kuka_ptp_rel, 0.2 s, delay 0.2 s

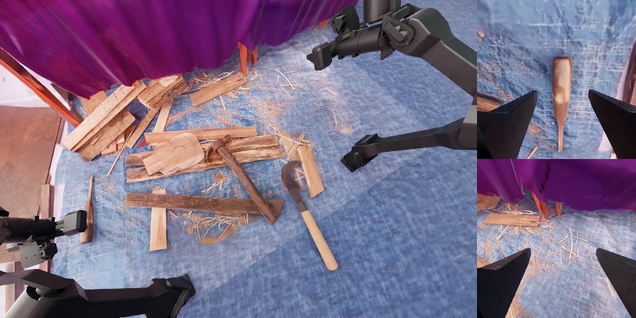R joints 1 69 73 -44 1 -1, 350 -385 270, 76 -1 -65, 1 -100 2, 86. L joints 29 119 100 -72 0 -133, 342 579 73, -3 -1 -100, 30 95 -2, 65. Camera 56 134 666, 30 -20 -93, -56 -83 0

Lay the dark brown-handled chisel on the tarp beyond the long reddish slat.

L: PTP_REL {A1 0.08, A2 -0.01, A3 -0.77, A4 0.74, A5 0.00, A6 0.07}
L: GRIP(65.9)
